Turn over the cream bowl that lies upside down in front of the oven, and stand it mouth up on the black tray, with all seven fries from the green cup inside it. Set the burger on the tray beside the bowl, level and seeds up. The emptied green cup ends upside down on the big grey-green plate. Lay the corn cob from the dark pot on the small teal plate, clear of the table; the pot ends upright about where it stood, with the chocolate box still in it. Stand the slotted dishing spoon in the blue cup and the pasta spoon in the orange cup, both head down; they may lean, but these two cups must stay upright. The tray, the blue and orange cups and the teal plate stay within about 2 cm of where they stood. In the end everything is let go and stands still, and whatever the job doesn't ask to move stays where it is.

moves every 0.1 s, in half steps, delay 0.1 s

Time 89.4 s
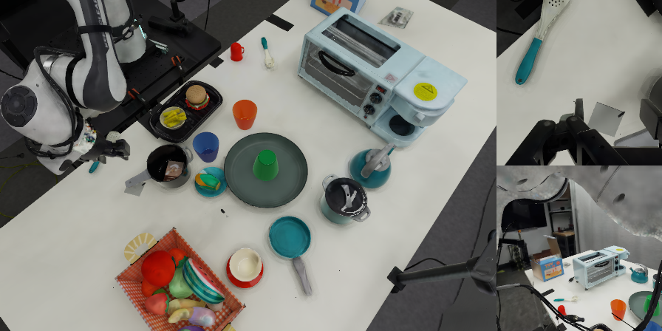C563 R406697355508597524599490507060e408562435

R417526533516544508500
R419526533516542508500
R419524533516542508500
R426524531516540508500
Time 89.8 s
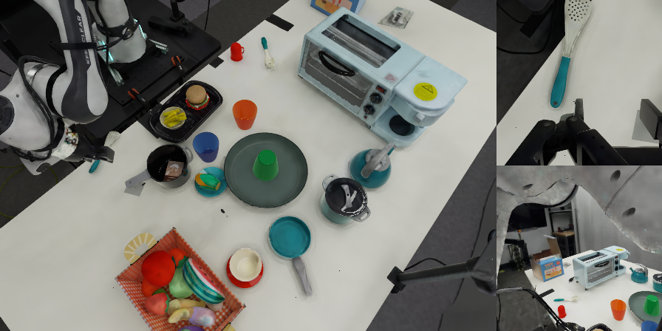C563 R393703357509596527599494488060e407565431

R433524528516538508500
R450526526515530508500
R464526522513526505500
R480528515509518504500
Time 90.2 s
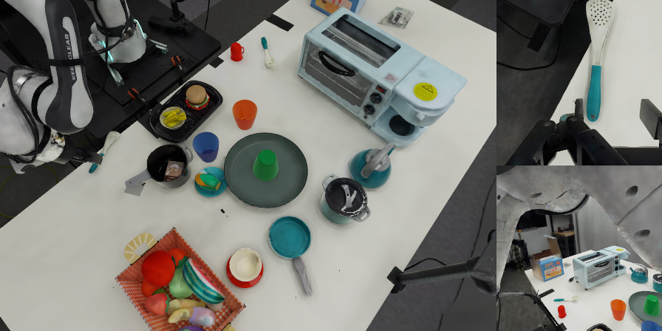C563 R385708360510595530597497476060e407567427

R491528512507514504500
R496518507505510503500
R499518504503508503500
R500516502502506500500
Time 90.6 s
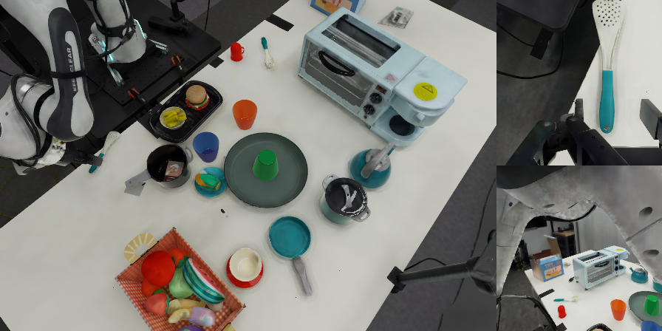C563 R383714362510594532596499471060e408571423

R500514502502506500500
R500514502
R498512500
R498512500
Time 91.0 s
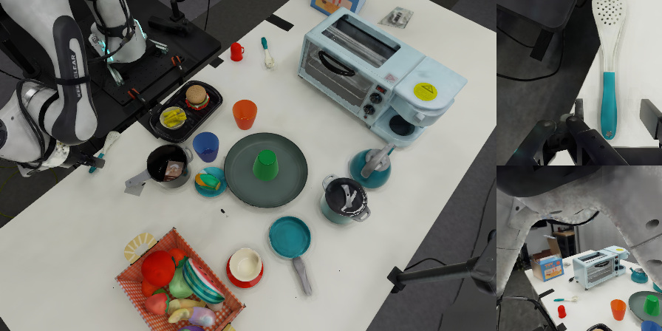C563 R384717363510594533595500470060e409572422

R498510500
R498510501
R498504500
hold
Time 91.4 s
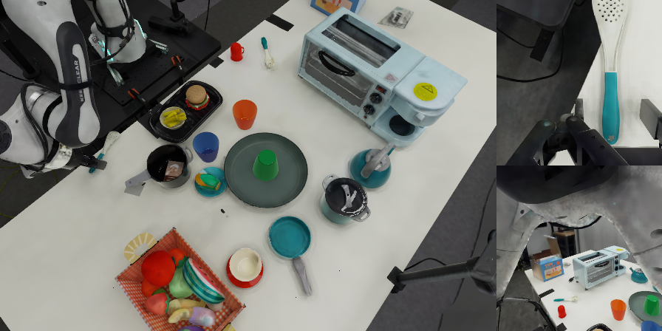C563 R384720363510594533595500470060e409574421

R499496498
R499492498
R498492500
R498492500
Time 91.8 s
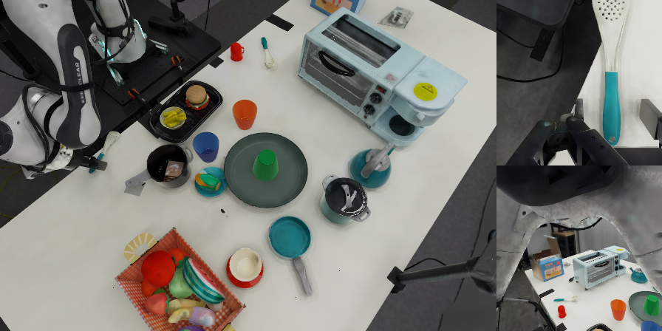C563 R383720363510594533595500470060e409574420

R500492500
R501494502
R503494503
R505494503
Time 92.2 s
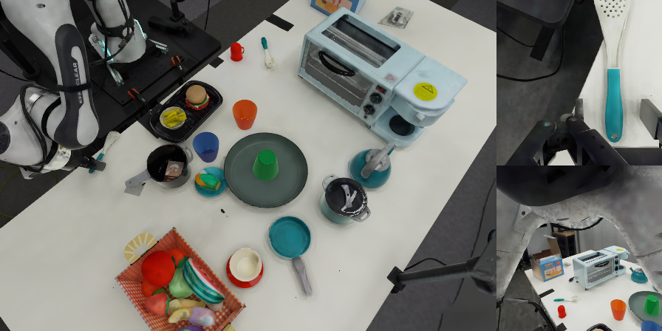C563 R383720363511594533595500469060e409574420

R505494503
R503494505
R501496504
R500496506
R500498508
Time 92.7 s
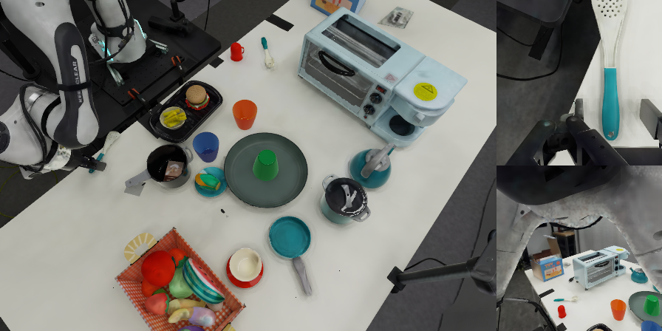C563 R383719362511594532595500469060e408574420

R500498508
R500498508
R501498504
hold
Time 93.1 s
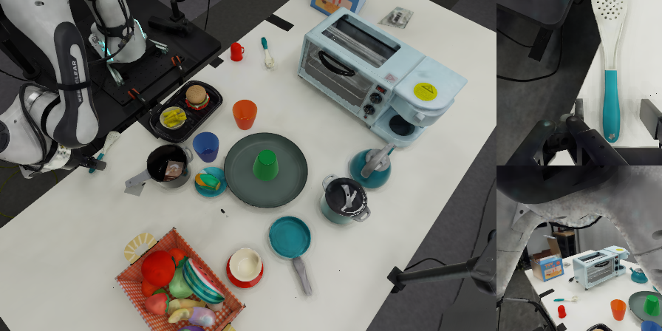C563 R383719363511594532595499469060e408574420

hold
hold
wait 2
R498500501500500502460
R499500504500500502460
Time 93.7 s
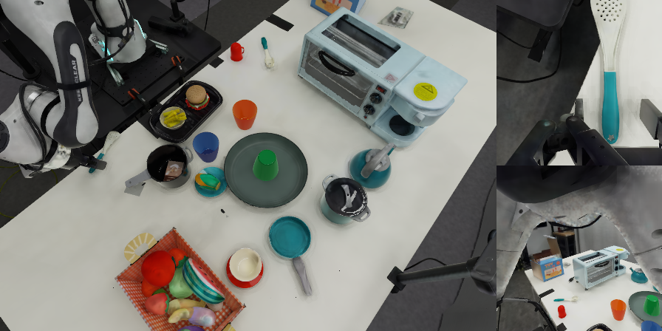C563 R384719363512594533595499469057e408573421

R499500504500500502460
R500500502500500502460
R500500502500500502464
R498500500500500502474
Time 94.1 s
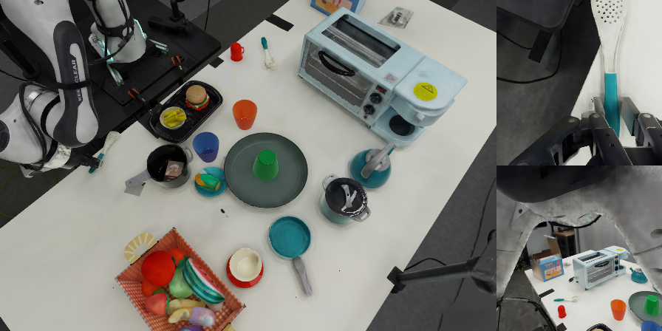C563 R384719363512594533595499469017e408573421

R500500500500500502483
R500502500500500502483
R500502500500500502483
hold
R498480493
R495460488
R493440486
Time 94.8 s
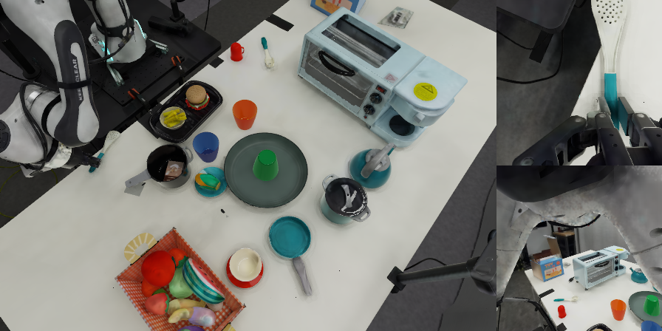C563 R383718363510594533595500470016e408572422

R493426486
R498442493
R499462498
R500482502
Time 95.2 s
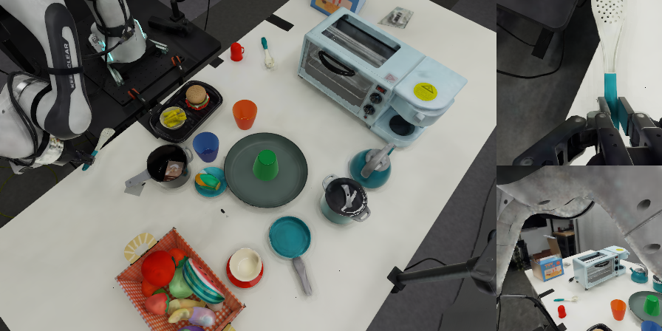C563 R383709361510594531595499469016e406569425

R499494506
R499500506
hold
hold
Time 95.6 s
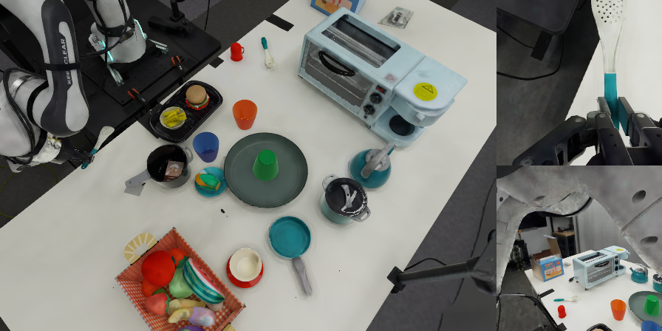C563 R383709362511594532595500469016e406568426

R497500497
R497502497
R497502495
R499502496
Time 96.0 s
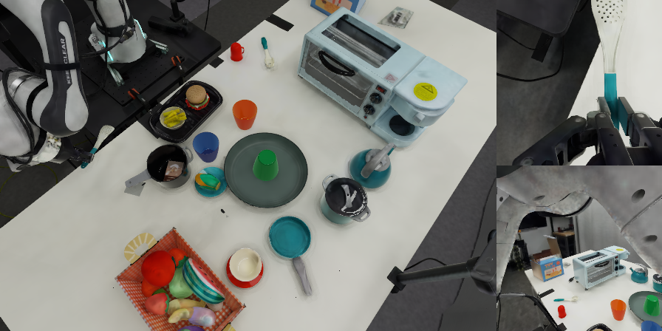C563 R383709362511594533595500469016e406568426

R499502496
R499502496
R499502496
R499502496
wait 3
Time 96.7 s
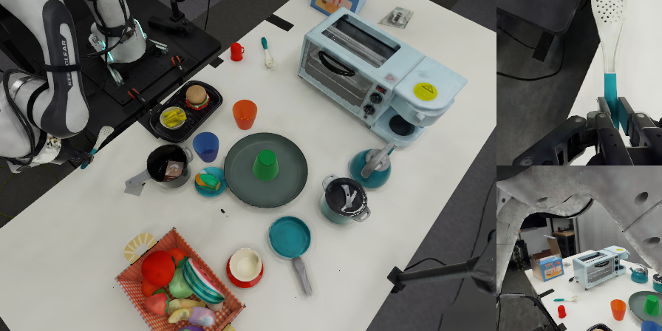C563 R383709362510594533595500469016e407568426

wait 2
R523482500484496498490
R546466499469492498490
R568450499455490499490
R584438509447488497490
R588430518446488494490
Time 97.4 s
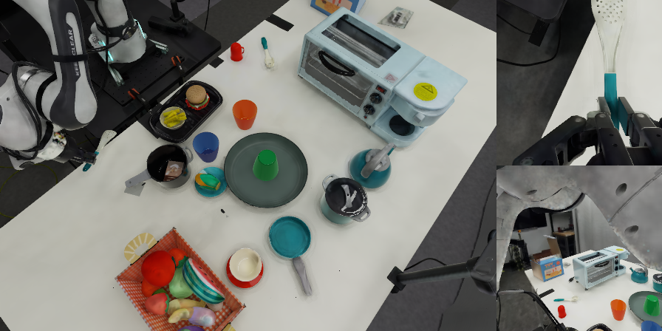C563 R389705358507598519596498474016e406563433

R586428526448486495490
R582428527450488495490
R582428527450488495490
R582428525452488496490
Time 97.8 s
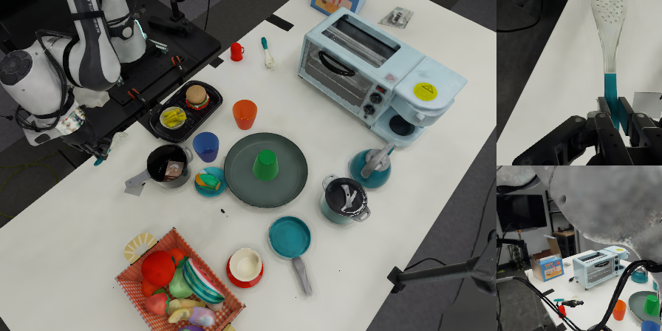C563 R400697357505600496598494481016e401555447

R585428524452488496490
R585428522453488496490
R590430521456488495490
R588428520458488494490
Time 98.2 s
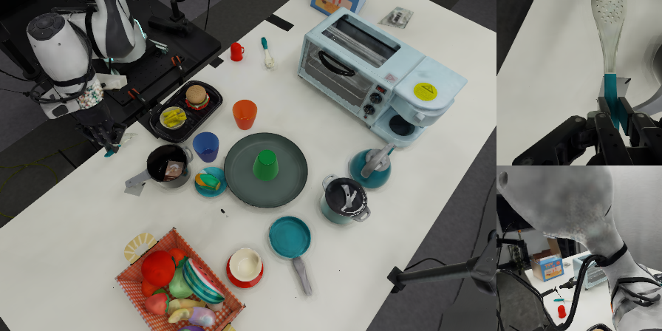C563 R411688358503597475599494489016e393551457

R584428517460490494490
R579428516462490496490
R577428513464492497490
R577432513466492497490
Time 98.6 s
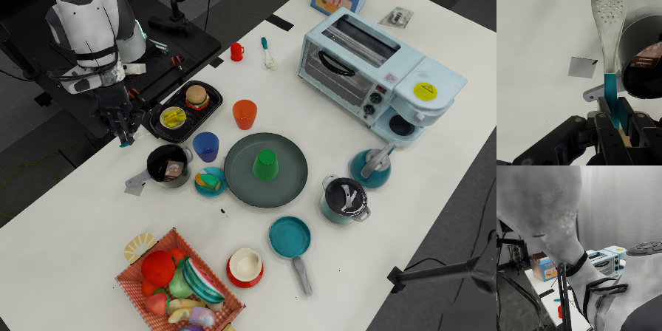C563 R423680358504591458600494495016e391549464

R580434512467492500490
R582436509469492500490
R587438506469492500490
R588444504473492501490
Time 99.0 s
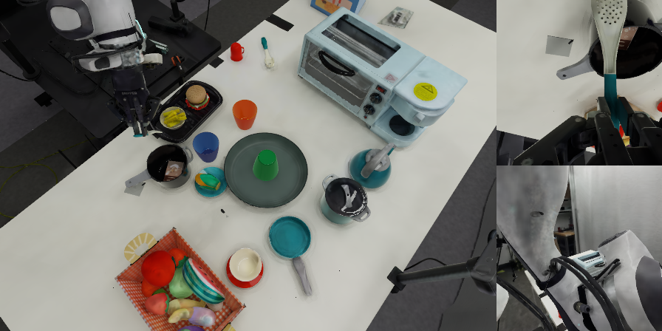C563 R433673360505584446600494499016e393548468

R588450504472492503490
R590460504474494504490
R594468505476494504490
R597478508478494505490
